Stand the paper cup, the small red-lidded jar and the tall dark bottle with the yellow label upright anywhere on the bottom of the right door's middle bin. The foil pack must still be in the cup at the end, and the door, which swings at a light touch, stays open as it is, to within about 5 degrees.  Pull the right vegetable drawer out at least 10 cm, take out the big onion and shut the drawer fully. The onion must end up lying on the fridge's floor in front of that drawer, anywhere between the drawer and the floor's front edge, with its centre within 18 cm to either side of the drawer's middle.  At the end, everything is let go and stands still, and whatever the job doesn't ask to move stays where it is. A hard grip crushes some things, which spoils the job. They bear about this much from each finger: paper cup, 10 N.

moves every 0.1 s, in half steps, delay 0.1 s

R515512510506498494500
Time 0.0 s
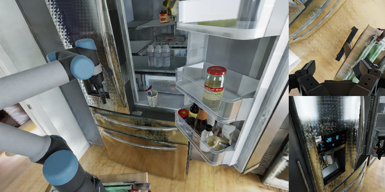C533 R431605406498600500547501412085

R531524519510494490500
R551542532515490481500
R562550541519488478500
R578566554525484470500
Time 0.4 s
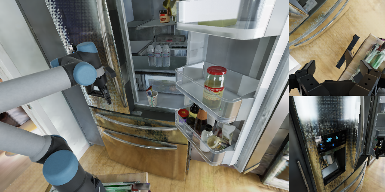C533 R437609410506600508551503414085

R588576564529482468500
R593584571528480465500
R592584573528482465500
R589582576528482465500
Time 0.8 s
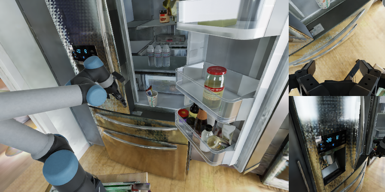C533 R453622423525593527562506422085

R585582578529482468500
R579582584528480470500
R576582587526482469500
R571582591526482469500
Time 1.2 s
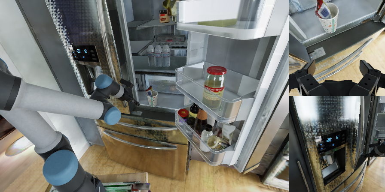C533 R469636438539579548572506431085

R567582594525484470500
R556574590523484474500
R547564585519488478500
R533546566513490484500
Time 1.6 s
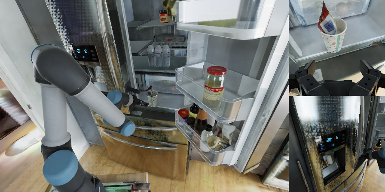C533 R483650457548559565580501440085

R521534550508494489500
R507518524505496496500
R501510510
R498504499
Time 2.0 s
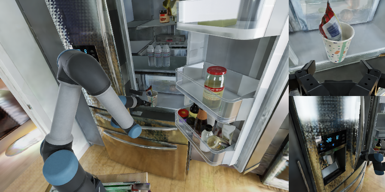C533 R485654464549554569582500442085

R498504499
R498504499
R498504499
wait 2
R509512512501498498500
R519522524504494497500
R534532546506490497500
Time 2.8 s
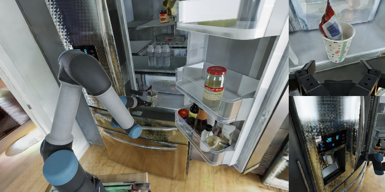C533 R486656465548554569582500443085

R544536558507490495500
R549532565507492495500
R547526564505492496500
R537514557503494499500
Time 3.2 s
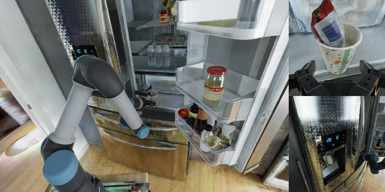C533 R494662475545550574585500448085

R531508549
R515502526
R505502512
hold
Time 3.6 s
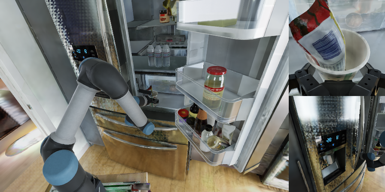C533 R499663482544549575586500450085

hold
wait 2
R500486500501500498495
R502474501501500498495
R500460500501500498495
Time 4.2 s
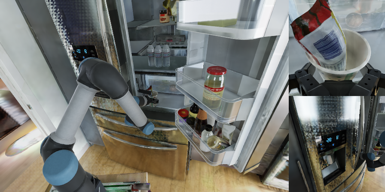C533 R499662483544549575586500450083

R500454500
R495436488511500492500
R491422479521500486500
R484414450524502486500
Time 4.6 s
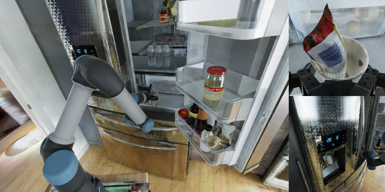C533 R498654482545545577586500450080

R483414431520502488500
R481416410516504491500
R482418404514504492500
R483426406510504494500
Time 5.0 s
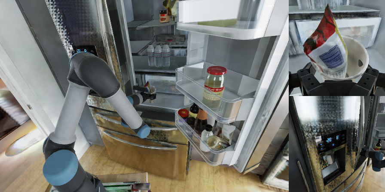C533 R494640469549532581586500448080

R486434417508502493500
R490452440507502495500
R493464455505502496500
R497480476
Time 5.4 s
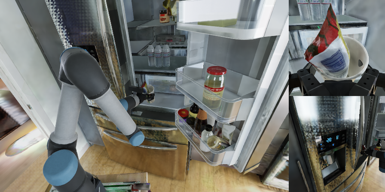C533 R492629455551526582585500447080

R500488488
R501494498
R499494497
R499494497
R501494498
R500496500
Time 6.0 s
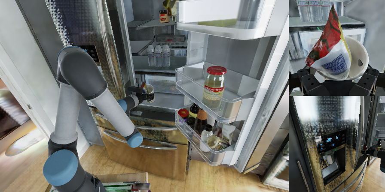C533 R492628453552526582585500447080

hold
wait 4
R502484483500504500500
R507468467501508498500
R509452450501514498500
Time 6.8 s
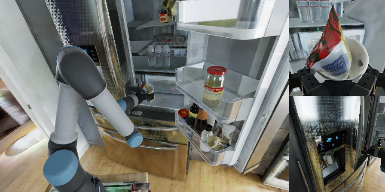C533 R492626452553525581584500446080

R511448447503514499500
R513430425504520497500
R518414409504522497500
R519400394503528495500
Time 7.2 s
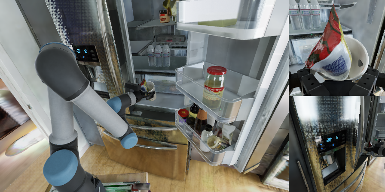C533 R494615440561523576578499437080

R522394393505528496500
R523394392505530496500
R523392392505528496500
R523392392505528496500
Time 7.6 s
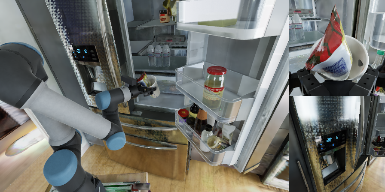C533 R498596421574519564565499424080

R524390393505528496500
R527390396505528496500
R528386399503528495500
R534386412504526493500
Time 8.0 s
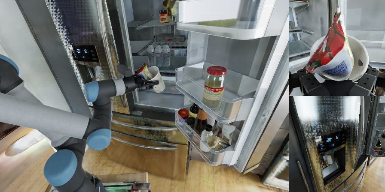C533 R502575401585515550551499414080

R539384421506524494500
R556396455506518494500
R567408482503512495500
R585438515502506496500
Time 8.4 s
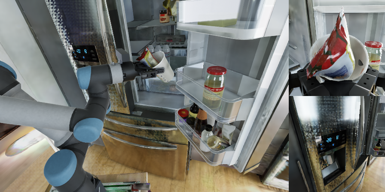C533 R512553389592510538538500407080

R592460523
R597486535
R593498535499502502500
R588512534497502505500
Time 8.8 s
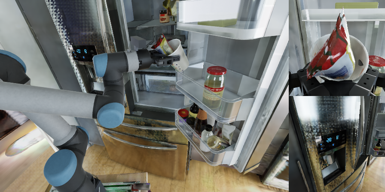C533 R526548393593509536537500407080

R587518533498500508500
R579532531495500513500
R575542529492500519500
R565554526491500525500
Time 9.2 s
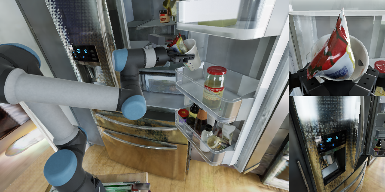C533 R541551399592515536536500407080

R562560525489500528500
R554568522488500530500
R550570521487500532500
R550568521488500534500
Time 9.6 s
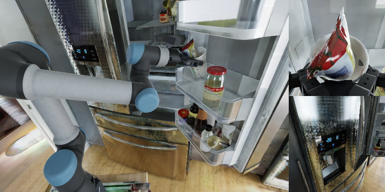C533 R553563403587536533536500407080

R550566521487500536500
R554562522485500535500
R554558522485500535500
R544552519487500532500
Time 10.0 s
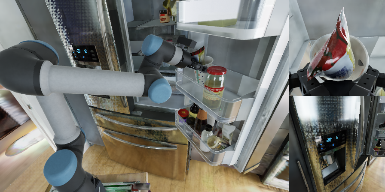C533 R562574407577557529536500407080

R532550513490500527500
R519544508494500519500
R512538507494500515500
R506522506498498508505
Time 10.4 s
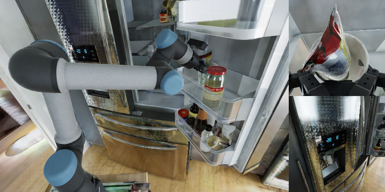C533 R566581408569568526536500407080

R503514504498498504505
R502508501500500500505
R502508501
R502506501
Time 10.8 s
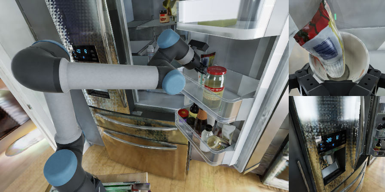C533 R566582409568569526536500407085

R501508503
R502506501
hold
hold
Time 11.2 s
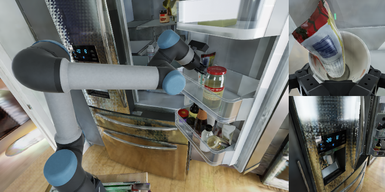C533 R566583409567569526536500407085

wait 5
R487488495502500496500
R473478490503500490500
R451460480507500483500
R440452476509500480500
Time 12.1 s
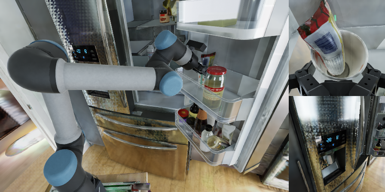C533 R564581408570567527536500407085

R425440471511500476500
R421436469510500473500
R405442464510500473500
R392452464509500475500
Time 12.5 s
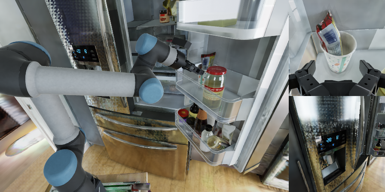C533 R551571403579554530536500407085

R375476466507500483500
R368492467504500489500
R385542476502500496488
R406580485501500498488
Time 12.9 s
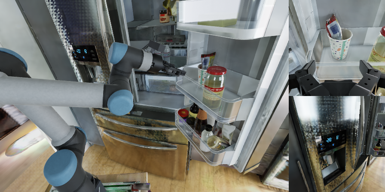C533 R529568397584544532536500407085

R444618499498500504489
R466628504497500505500
R491638513496500507500
R499642515499500506500
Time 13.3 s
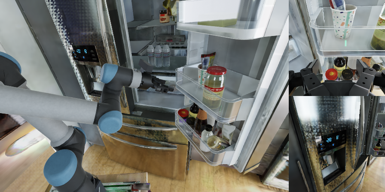C533 R519589396583546532536500407073

R513644523497500505500
R519642524
R529630527498500504500
R531618526
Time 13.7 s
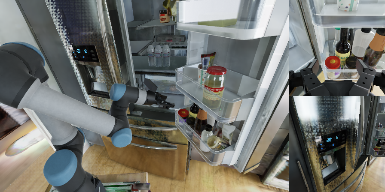C533 R521615400581549531536499407073

R527586522
R521562516
R511526508
R504510505
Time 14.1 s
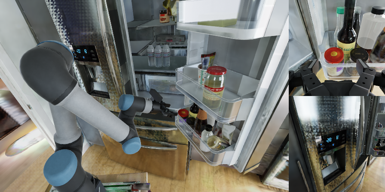C533 R526630404581550531536500407073

hold
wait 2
R514500508
R526504514
R549512527
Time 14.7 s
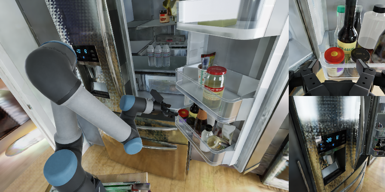C533 R528631405581550531536500407073

R560516533
R566522534
R561524531
R545534522
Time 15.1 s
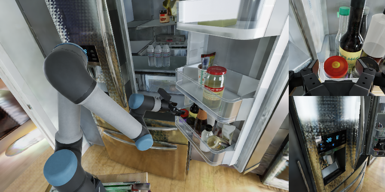C533 R538634410581550531536500407073

R531540515
R514540508
R507530504
R502516501
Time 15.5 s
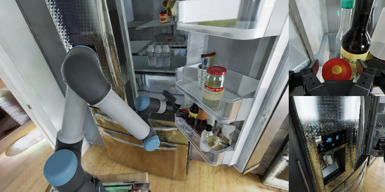C533 R543640413581550531536500407073

R502506501
hold
hold
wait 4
R500502500500500500469
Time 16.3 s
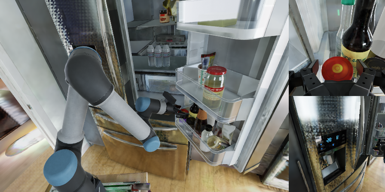C533 R544641413581550531536500407073

R500502500500500500469
R500500500500500500471
R501502498500500500484
R501502498500500500483
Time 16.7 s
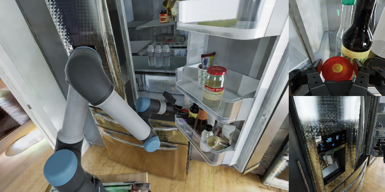C533 R544641413581550531536500407059

R498500499500500500483
R498502499
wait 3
R500486500
R501472498
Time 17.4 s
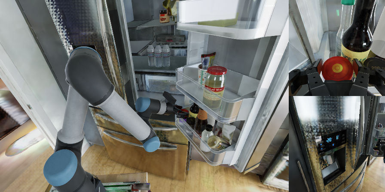C533 R544641413581550531536500407059

R501452498
R501438498
R501428498
R502426496
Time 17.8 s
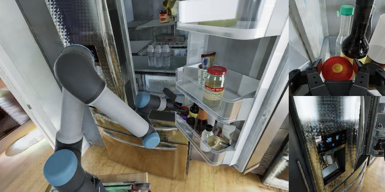C533 R544633413580551531536500407059

R496422495505500487490
R488418493508500477490
R476424489512500470490
R469434485513500468490
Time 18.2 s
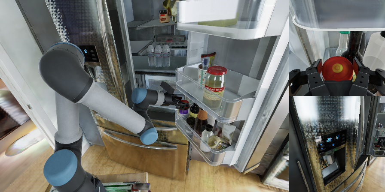C533 R542622412584543532536500407059

R453454477509500480490
R442470473503500490490
R425476466500500500490
R417474464499500502490
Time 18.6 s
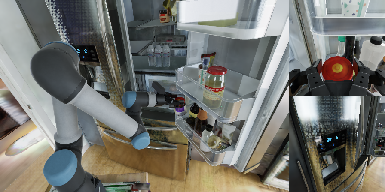C533 R533615408588533534536500407059

R423454465498500504490
R438436471498500504490
R465412481498500504490
R484402487499500506490
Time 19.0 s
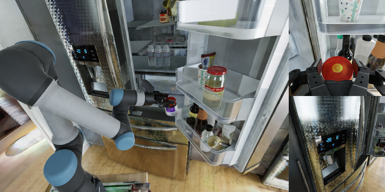C533 R521608402587537533536500407059

R498378492498500508490
R499364493498500508490
R499348493496500507490
R502344492496500507490
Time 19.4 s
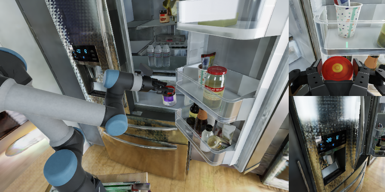C533 R520587400584543533536501407059

R507346495496500507490
R513350498496500507490
R519374503
R519390506499500502490
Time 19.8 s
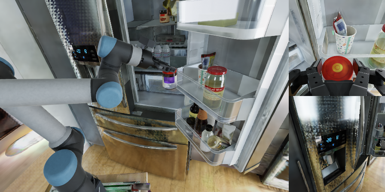C533 R522561400581549531536500407059

R517424507
R513442505499500502490
R505470503
R502482501
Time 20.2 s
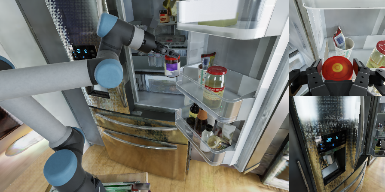C533 R525548401580551531536500407059

R497494501
R499494502
R499492502
R499492502
R497494501
R498496499
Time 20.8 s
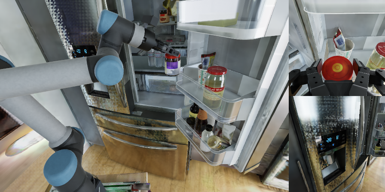C533 R525548401581551531536500407059

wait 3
R511498504
R525498509501500498490
R551496519503500495490
R569496524504500493490
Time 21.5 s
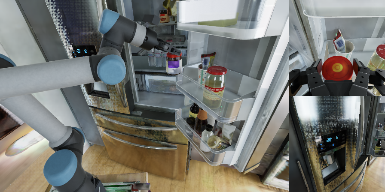C533 R528547402581549531536500407060

R580498528504500493490
R579500527501500494490
R565518522501500498490
R552536517
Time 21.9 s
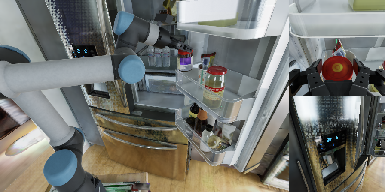C533 R541547407583545532536500407060

R531562510499498506490
R517574507495498509490
R505588503495500509490
R504592502497500505490
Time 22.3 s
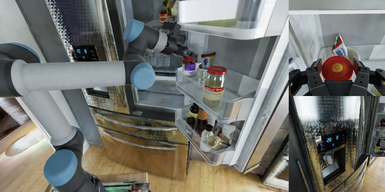C533 R546557408581548532536500407060

R504588500
R502576501
R503556499
R503542499
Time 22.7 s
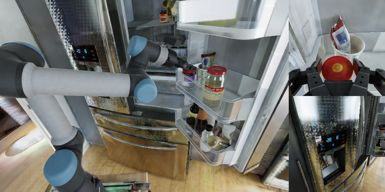C533 R546571409581550532537500407060

R503524499499500502514
R502514501499500502510
R500506500499502502510
R502504501
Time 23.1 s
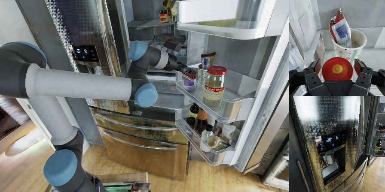C533 R546574409581550531536500407070

R503504499
R503504499
R500504500
R500504500
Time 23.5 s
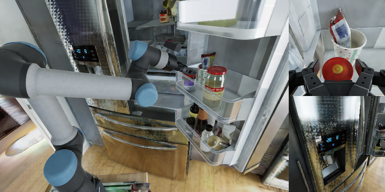C533 R546574409581550531536500407069

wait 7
R491488495501500498500
R481472492
R450458479503498495500
R426452469505498491500
R399470456507500483500
R393490453507502479500
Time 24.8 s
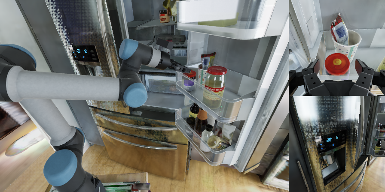C533 R537569405582547532537500407069

R407542458509504475484
R430576466510506473484
R461612479509508475485
R481622485508510477500
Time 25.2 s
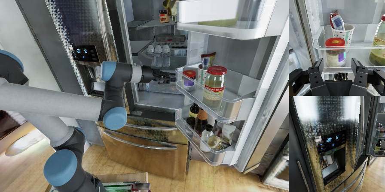C533 R522578398589532532534500406054

R500634496506510481500
R509638500506510481500
R521628507504508484500
R527618510504506489500
